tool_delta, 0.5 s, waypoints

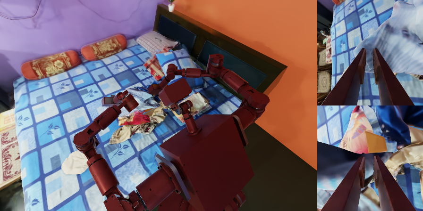R -42 910 832, -46 87 16, 84 38 38, 9. L -316 794 636, -49 78 38, 86 38 33, 10. Camera 1127, 1 78 62, 100 -1 0

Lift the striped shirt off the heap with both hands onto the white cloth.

R378342508523505509491 L407349434518503513490
